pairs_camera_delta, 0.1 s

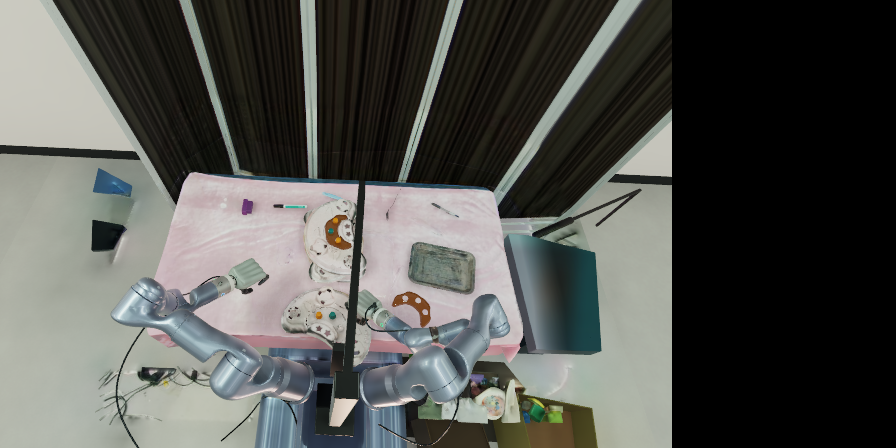R 64 325 1321, -41 71 57, -62 -68 39, 16, tips -18 97 114, -36 116 137, -40 79 98, -50 82 79, -68 78 74. L -274 214 1292, 3 58 82, 77 -54 35, 24, tips -10 93 115, 6 117 139, 15 78 86, 28 81 72, 46 79 68. Camera 1382, 3 -51 -86

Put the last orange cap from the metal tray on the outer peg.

R: position x=-25 y=+11 z=-8 rotation rx=+0.2 ry=-3.0 rz=-5.1 grip=-7 thumb thumb_x=+0 thumb_y=+0 thumb_z=+0 index index_x=+0 index_y=+0 index_z=+0 | L: position x=-29 y=-8 z=-4 rotation rx=+2.6 ry=-2.4 rz=-0.3 grip=+6 thumb thumb_x=+0 thumb_y=+0 thumb_z=-1 index index_x=+0 index_y=-1 index_z=+0 middle middle_x=+0 middle_y=+0 middle_z=+0 ring ring_x=+0 ring_y=+0 ring_z=+0
